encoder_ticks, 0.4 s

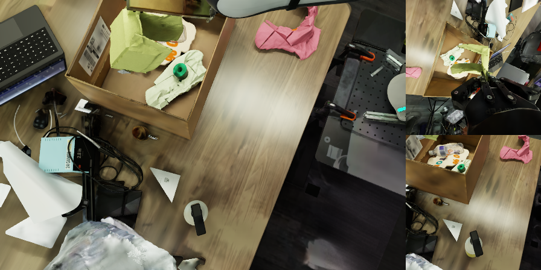R joints 27 28 -8 -64 4 115 78, 741 284 517, 35 14 -93, 80 47 37, 9. Camera 467 595 1153, 7 -18 -98, -91 -41 1
2351,2371,1956,1314,2094,3358,2940,9

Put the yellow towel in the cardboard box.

2354,2400,1951,1362,2090,3360,2968,0
